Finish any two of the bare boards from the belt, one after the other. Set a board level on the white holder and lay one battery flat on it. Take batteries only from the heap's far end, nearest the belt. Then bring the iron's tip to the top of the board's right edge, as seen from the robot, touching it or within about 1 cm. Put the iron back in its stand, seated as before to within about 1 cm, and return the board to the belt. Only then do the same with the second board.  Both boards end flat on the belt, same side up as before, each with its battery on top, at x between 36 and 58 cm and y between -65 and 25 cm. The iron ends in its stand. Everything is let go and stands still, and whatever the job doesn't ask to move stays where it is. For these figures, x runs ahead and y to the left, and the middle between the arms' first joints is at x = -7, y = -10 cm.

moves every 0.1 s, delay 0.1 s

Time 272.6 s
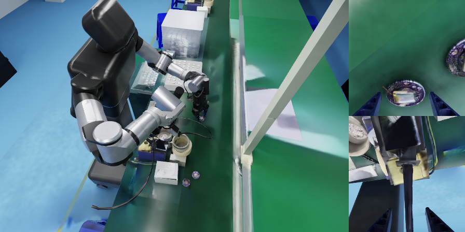C553 R471702373472596510465499406040e454625317 L547760440512598484578501562057e483683491

L502473501
L502470500
L503472500e501498502
L502478500e501499501
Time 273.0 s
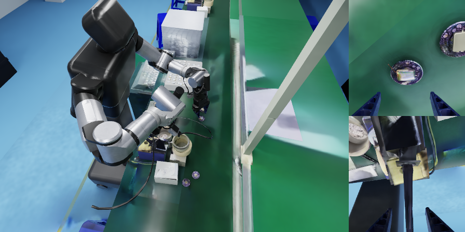C553 R471702373472596510465499406040e454625317 L547750440512598484578500562057e484682492

L500485499
L500487500
L501488502
L502489501
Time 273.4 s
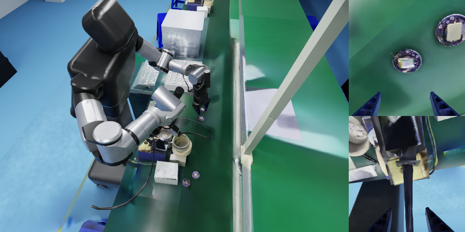C553 R471702373472596510465499406040e454625317 L547745440512598484578500562057e485681493

L502491501
L501492501
L501493501
L501493501
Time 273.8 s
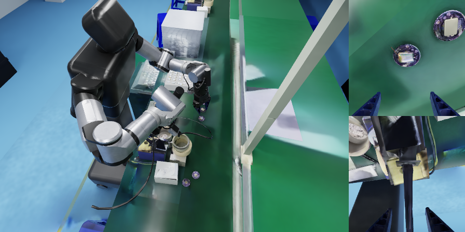C553 R471702373472596510465499406040e454625317 L547742440512598484578500562057e486681493

L501493502
L501493502
L501496501
L501498501e502496505
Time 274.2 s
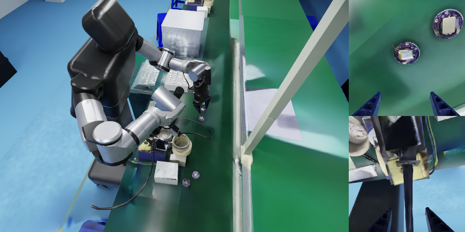C553 R471702373472596510465499406040e454625317 L547740440512598484578500562057e486680493

L501498501e502497505
L502498502
hold
hold
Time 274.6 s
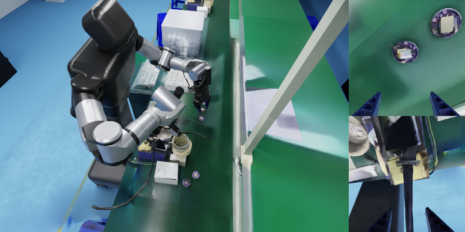C553 R471702373472596510465499406040e454625317 L547740440513598484578500563057e487679494

hold
hold
hold
hold
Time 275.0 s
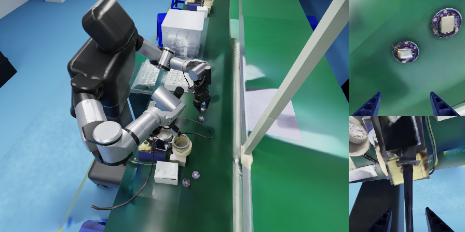C553 R471702373472596510465499406040e454625317 L547740440512598484578500563057e487679494

hold
hold
hold
hold
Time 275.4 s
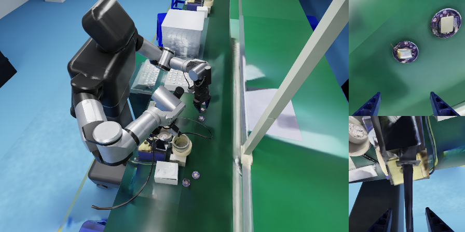C553 R471702373472596510465499406040e454625317 L547740440512598484578500563057e487679494

hold
hold
hold
hold
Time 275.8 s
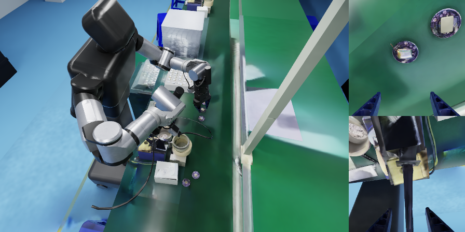C553 R471702373472596510465499406040e454625317 L547740440512598484578500563057e487679494

done
